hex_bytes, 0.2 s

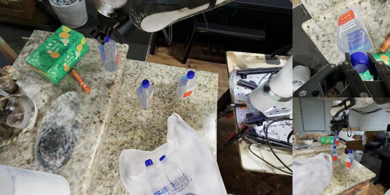R -144 527 504, -26 95 17, -59 -1 -81, 31. Camera 808, 1 90 44, 100 -1 0

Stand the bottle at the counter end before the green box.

8008008008077FB802FF5
